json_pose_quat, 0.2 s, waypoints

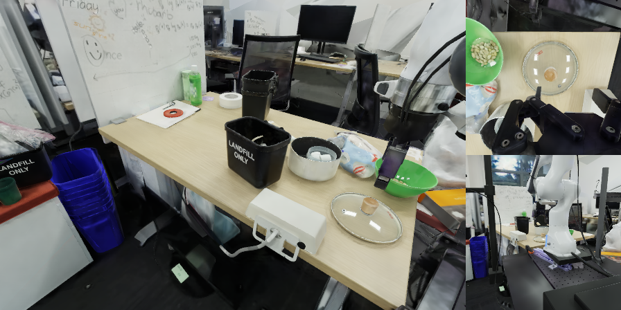R 353 -19 149, -2 1 -100, -23 97 2, 88. Camera 257 499 459, 65 -53 -54, -62 -78 2
{"arm": {"position": [0.353, -0.019, 0.149], "rotation": [0.010, 0.115, -0.993, -0.007], "gripper": 0.088}}

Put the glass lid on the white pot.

{"arm": {"position": [0.357, -0.028, 0.134], "rotation": [0.003, 0.120, -0.993, -0.003]}}
